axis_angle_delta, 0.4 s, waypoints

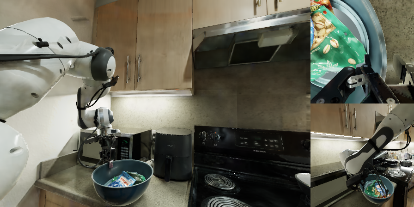R 569 217 110, -10 -30 -95, 27 91 -31, 41. Camera -25 -299 424, 93 37 7, 37 -93 3

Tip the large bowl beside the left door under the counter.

position: -0.1 0.0 -0.2; rotation: 0.81 -0.58 0.02 1.3; gripper: 0.0
